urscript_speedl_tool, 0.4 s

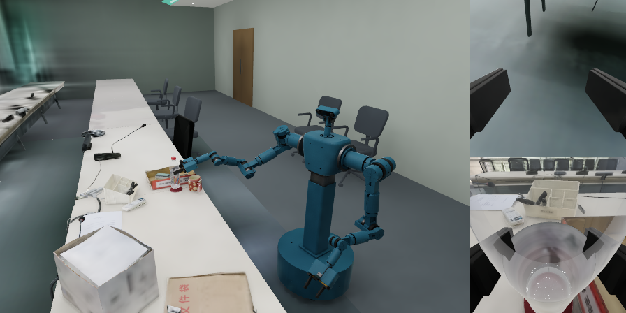R -421 830 1978, -90 31 -32, -33 1 94, 62. L 409 1234 1293, -61 66 -44, -60 -2 80, 72. Base. Camera 975, 0 34 94, 100 0 0

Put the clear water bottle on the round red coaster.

speedl(in_tool([-0.010, -0.002, 0.001, 0.00, 0.00, 0.00]), a=5) # right
rq_move(54) # right
speedl(in_tool([0.000, 0.000, 0.000, 0.00, 0.00, 0.00]), a=5) # left
rq_move(0) # left
set_base([0.000, 0.000, 0.002])
